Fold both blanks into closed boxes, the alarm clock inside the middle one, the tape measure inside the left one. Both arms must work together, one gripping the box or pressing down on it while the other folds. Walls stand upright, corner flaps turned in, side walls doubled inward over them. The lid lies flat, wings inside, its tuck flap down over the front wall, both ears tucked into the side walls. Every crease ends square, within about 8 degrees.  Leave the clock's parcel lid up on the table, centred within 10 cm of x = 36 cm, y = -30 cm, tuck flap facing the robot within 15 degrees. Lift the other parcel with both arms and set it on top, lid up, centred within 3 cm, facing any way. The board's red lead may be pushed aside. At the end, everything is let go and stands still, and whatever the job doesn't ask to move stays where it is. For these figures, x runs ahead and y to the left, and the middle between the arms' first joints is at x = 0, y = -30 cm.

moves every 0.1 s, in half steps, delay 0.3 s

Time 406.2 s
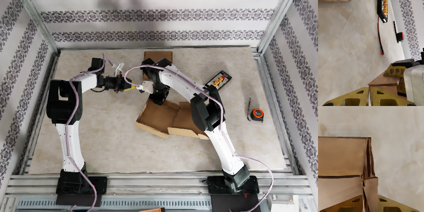C560 R496726386499600503535498593005 L469716404594533509533412467000

R461536468495442493495 L510454512516506488500
R461536468495442493495 L510456512515506490500
R463536467495442493495 L510456512515506490500
R466536466495442493495 L510456512515506490500
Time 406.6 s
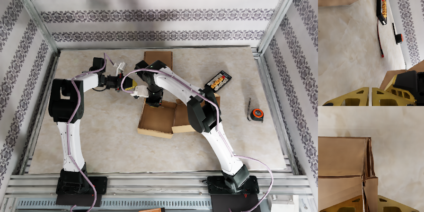C560 R491726384499600503511497599005 L469716406595531508532411467000

R468538462495442493495 L506460510513504489500
R469538461495442493495 L504472505509504491500
R469538461495440493495 L503480504507502495500
R471538462495440493495 L501486503
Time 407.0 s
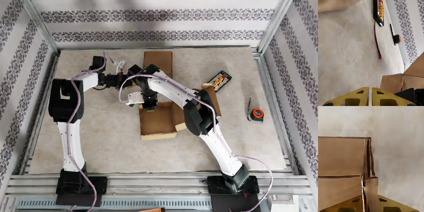C560 R485726378498600503481497598005 L470713407595529508530412463000

R476538464495440493495 L499490502
R479538466495442493495 L499492502
R481538467495442493495 L499492502
R482538466495442493495 L499494502
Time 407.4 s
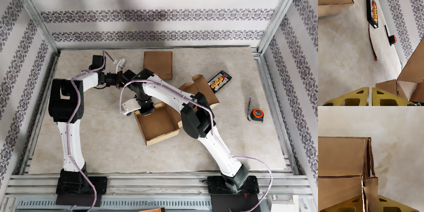C560 R480726374498600503457496590005 L470712407596526508527412461000

R486536463495440493495 L499494502
R487534461495440493495 L497494501
R489534460495440493495 L497494501
R489526462497440496495 L497496501
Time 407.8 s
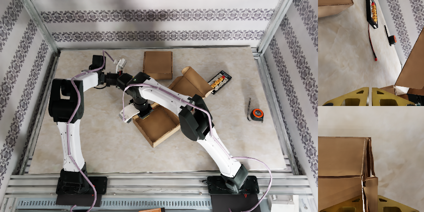C560 R477726369498600503432497573005 L470712407596526508527412461000

R490524463497442496495
R488514464500444500495
R485502469502444505495
R485496469503444506495
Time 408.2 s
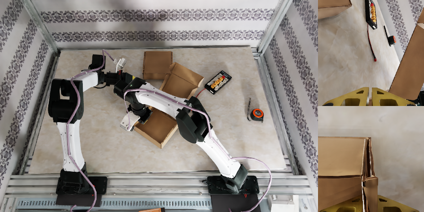C560 R477730363503600500415503552005 L470710407596526508527412460000

R487492470503444506495
R484494471503446506495
R485496481503464506495
R489498492503482506495
